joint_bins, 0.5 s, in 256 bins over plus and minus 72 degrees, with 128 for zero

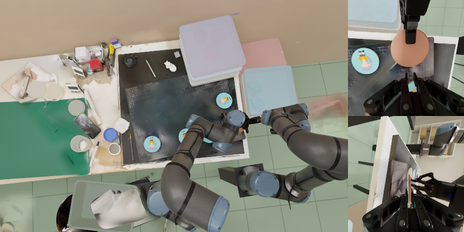R joints -110 -111 -134 -68 151 124, 316 -256 64, -1 94 -35, -16 34 93, 11. L joints -127 -106 -120 -45 90 53, 313 -151 46, 0 0 -100, -100 0 0, 21. Camera 177 140 1418, 17 -2 -98, -16 -99 -1

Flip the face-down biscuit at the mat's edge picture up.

129 130 127 130 127 63 27 133 134 123 127 128 134 60
